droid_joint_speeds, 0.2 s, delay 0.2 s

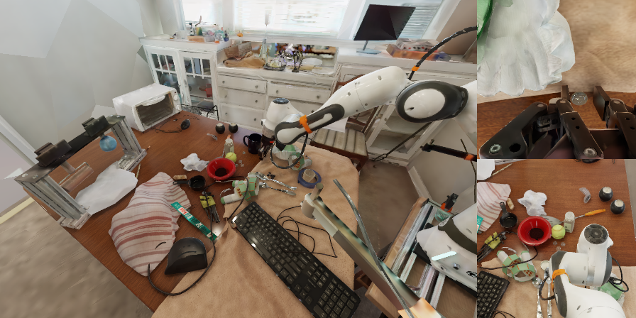R joints -1 55 16 -78 -18 139 3, 752 152 17, 13 6 -99, -29 96 2, 32. Camera 255 718 677, 58 -45 -68, -62 -79 0

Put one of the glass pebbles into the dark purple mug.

[-0.01, 0.00, 0.01, 0.00, 0.00, 0.00, 0.00, 0.63]
